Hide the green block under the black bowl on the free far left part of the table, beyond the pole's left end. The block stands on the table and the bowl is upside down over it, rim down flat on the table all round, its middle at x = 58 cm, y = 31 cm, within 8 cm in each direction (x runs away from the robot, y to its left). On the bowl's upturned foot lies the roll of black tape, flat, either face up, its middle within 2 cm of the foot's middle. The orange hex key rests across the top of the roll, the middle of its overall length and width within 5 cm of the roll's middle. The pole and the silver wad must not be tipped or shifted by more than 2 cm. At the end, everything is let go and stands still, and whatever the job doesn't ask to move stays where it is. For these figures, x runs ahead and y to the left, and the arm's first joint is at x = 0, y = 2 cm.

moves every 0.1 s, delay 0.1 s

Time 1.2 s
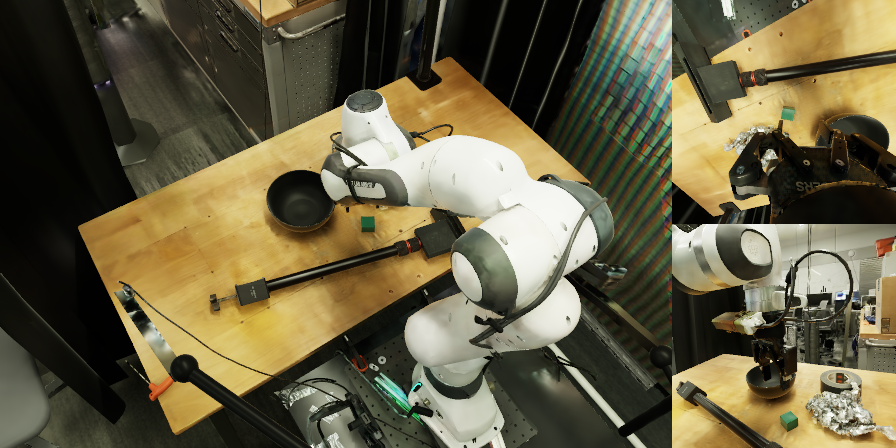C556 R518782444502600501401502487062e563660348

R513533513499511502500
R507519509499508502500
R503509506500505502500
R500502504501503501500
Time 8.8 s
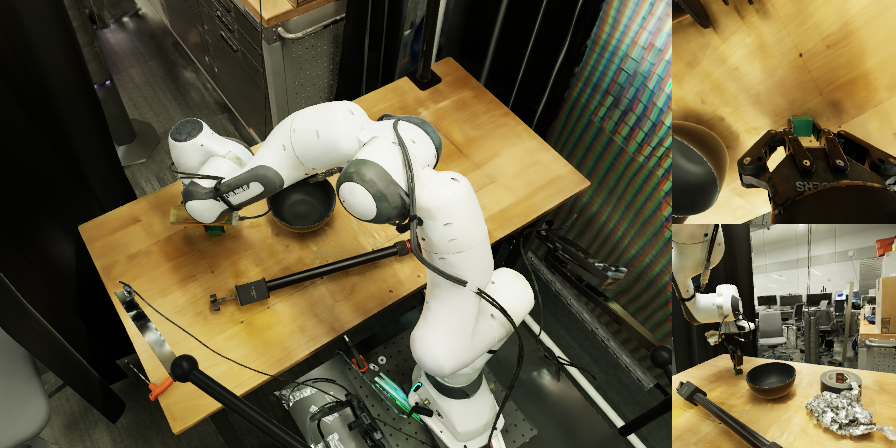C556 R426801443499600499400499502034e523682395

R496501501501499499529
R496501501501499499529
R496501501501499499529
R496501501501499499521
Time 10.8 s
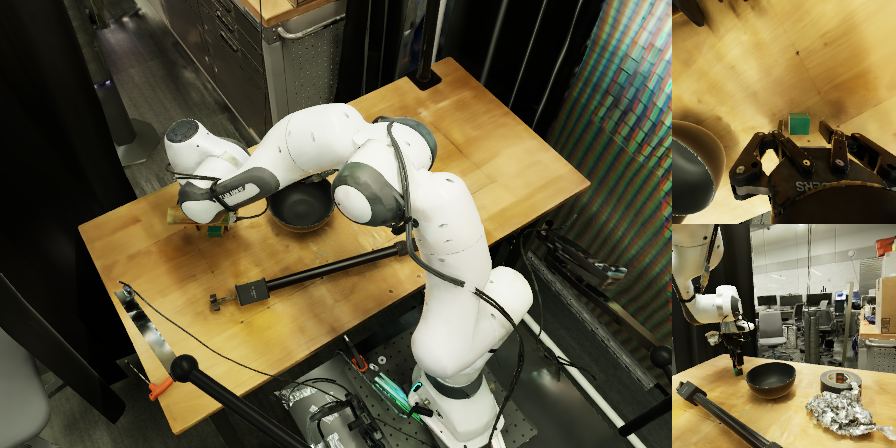C556 R425800444501600499400501503063e522682394

R524454496503519503483
R543459493504527503486
R560467491504532503500
R571476490505534503500
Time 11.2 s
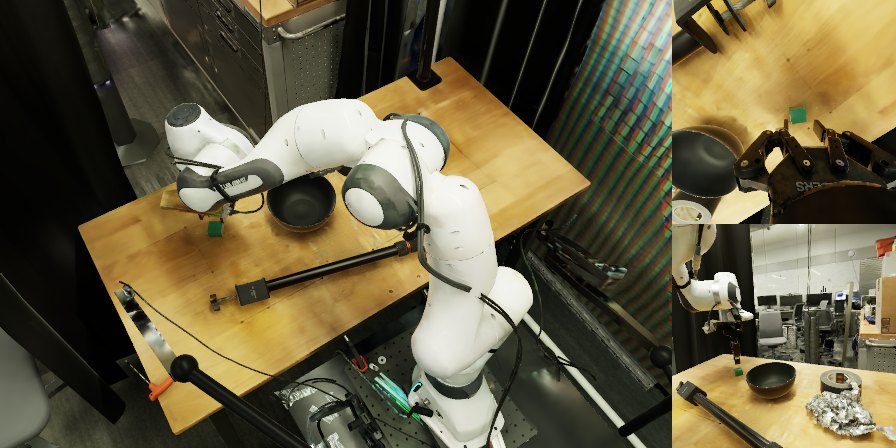C556 R430788443498600500403498525045e527676388

R575481489506535504500
R576485488506535505500
R575487487506536505500
R575488487506536505500
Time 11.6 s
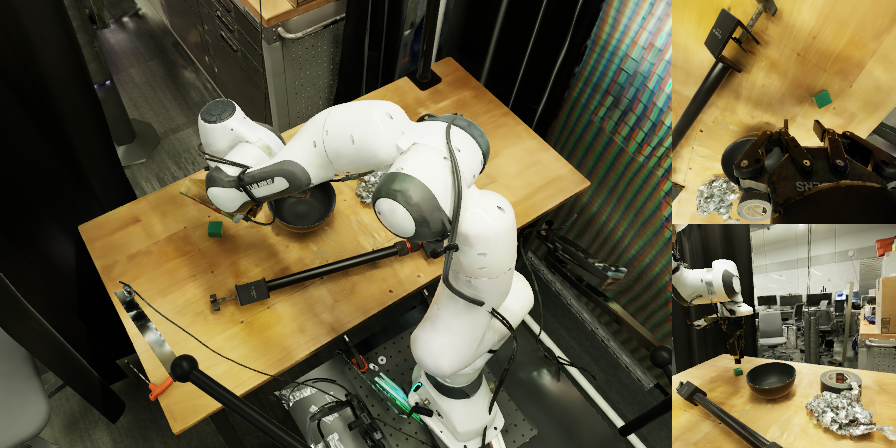C556 R449783442497600504418495557045e539667377

R574488487507536505500
R573489488507535506500
R572490488507535506500
R567492489507532505500
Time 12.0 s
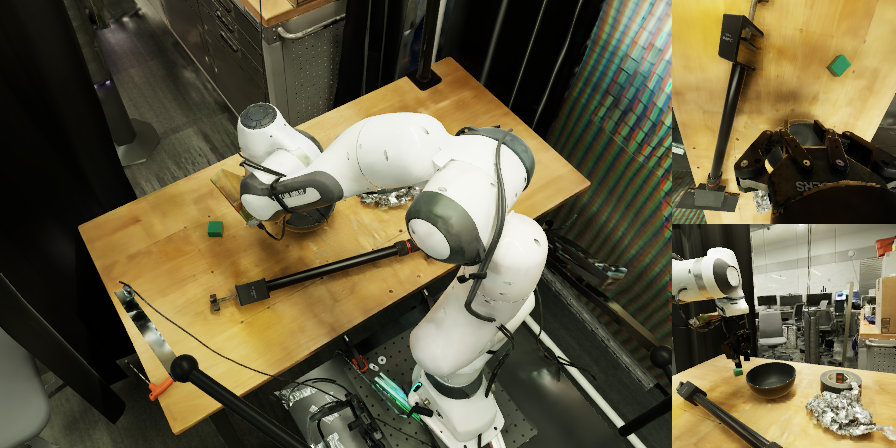C556 R467780439496600508444491582045e550662364

R561494489507530505500
R550496491506524504500
R541498493506519504500
R527499496505512503500
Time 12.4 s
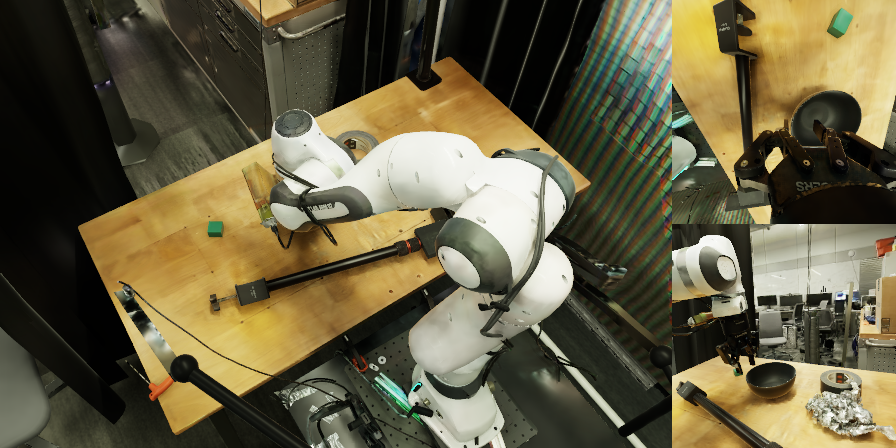C556 R482778437497599513467487594045e558660354

R517500498504507503500
R510501500504504502500
R507501502503502502500
R507501502503501502500
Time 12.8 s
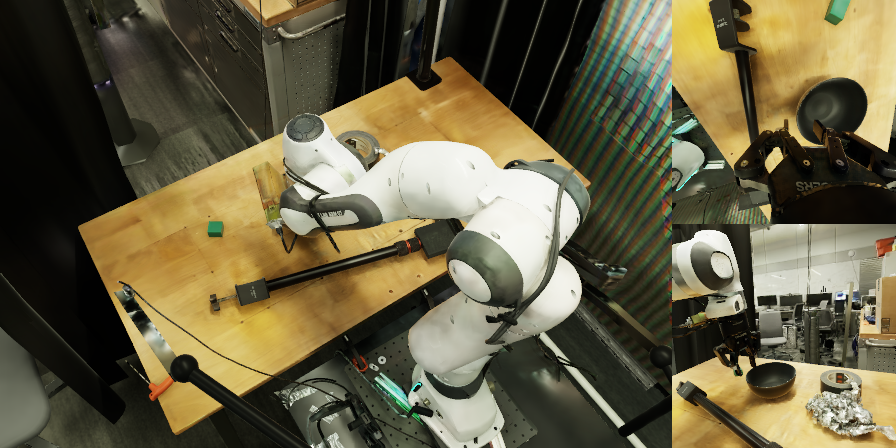C556 R485778436496599514472486595045e560660350

R506501503503501502500
R506501502503501501500
R504500500
R502500499
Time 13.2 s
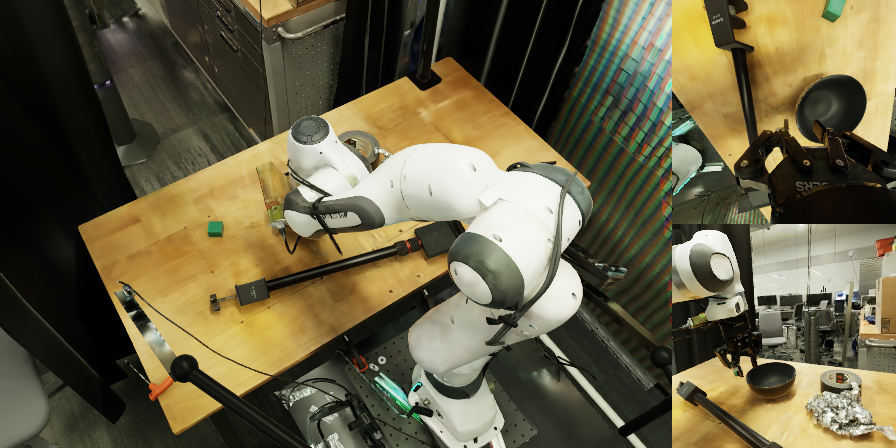C556 R486778437495599516474483595045e561660349

hold
hold
hold
hold
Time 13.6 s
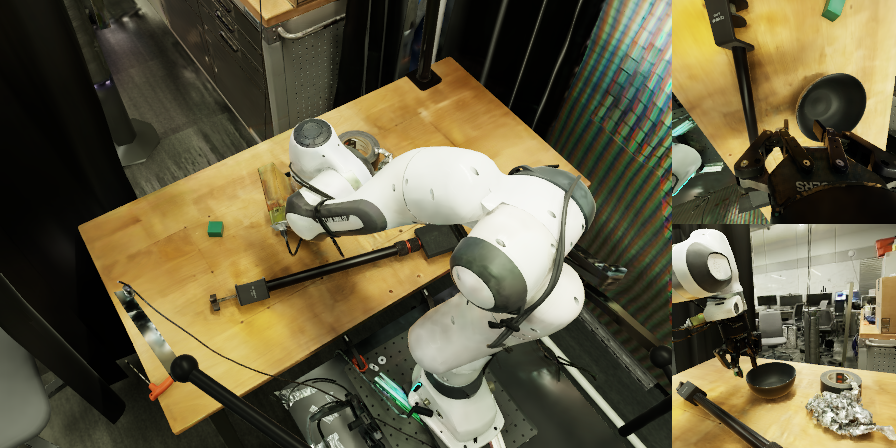C556 R486778436495598517473482595045e561660348

hold
hold
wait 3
R499510504
R498519506
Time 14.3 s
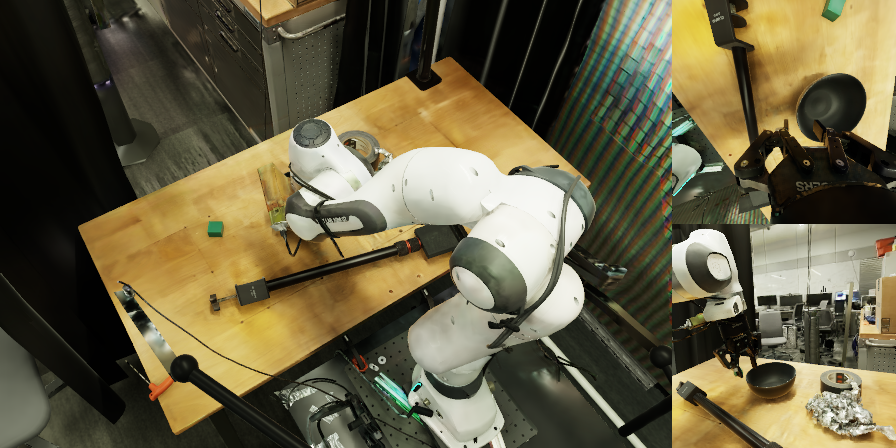C556 R486778436495598517474482595045e560660349

R498530507
R497537508
R497537508
R496534508
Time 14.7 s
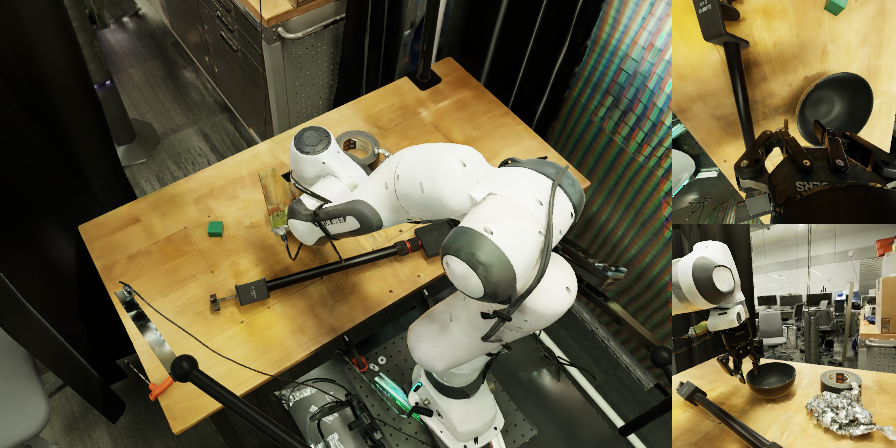C556 R486786438495598517474482595045e557660353

R496528507
R497522506
R497514504
R497508503
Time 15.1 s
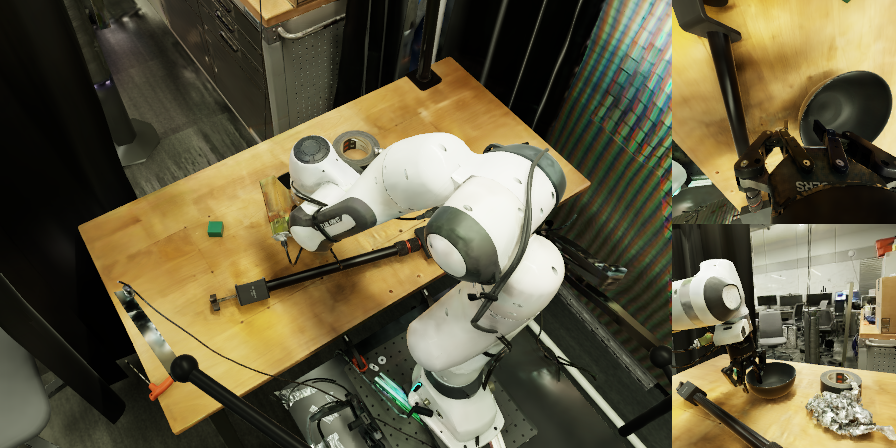C556 R486793439495598517474482595045e554660359

R497504503
R498502503
R498501503
R498502503
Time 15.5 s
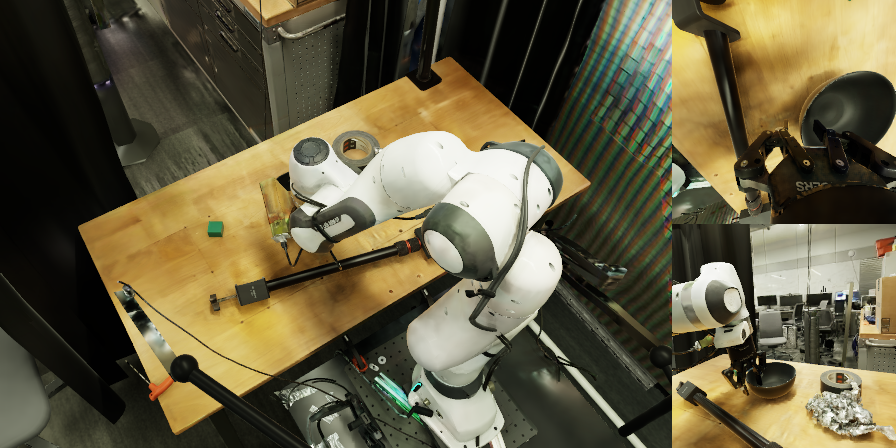C556 R485793439495598517474482595045e553661360

R498502503
R498502502
R498501502
hold
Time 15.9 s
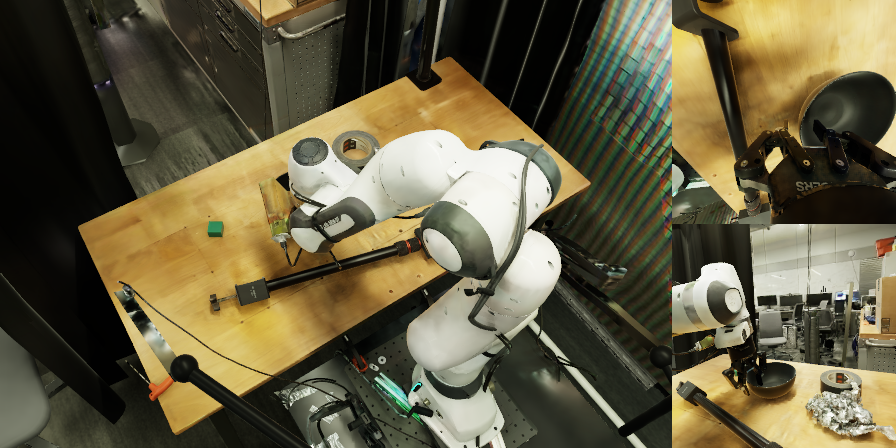C556 R485794440495598517473482595045e553661361

hold
hold
hold
hold
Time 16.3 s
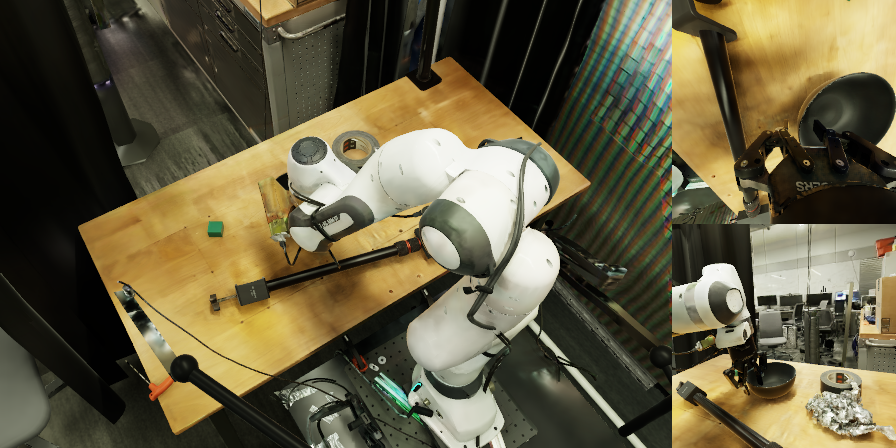C556 R485794440495598517473483595045e553661362

R501499499500500500460
R501500499500500500460
R501500499500500500460
R501500499500500500468
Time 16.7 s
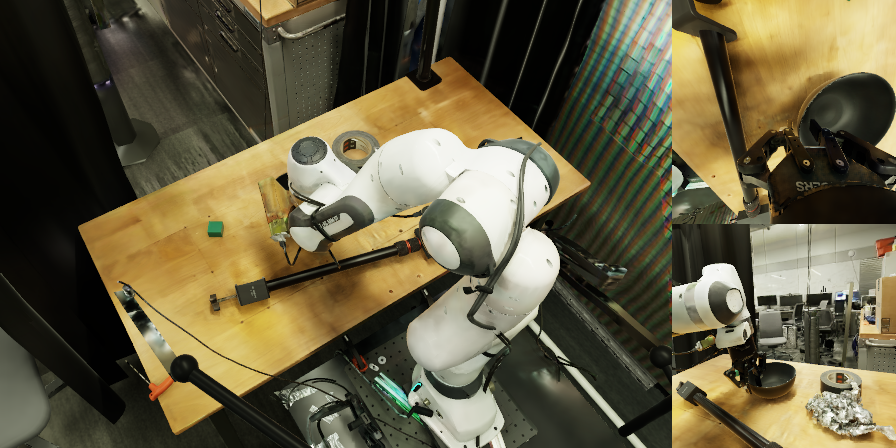C556 R485794440495598517473483595024e553661362

R501499499500500500477
R501500499500500500486
R501500499500500500495
hold
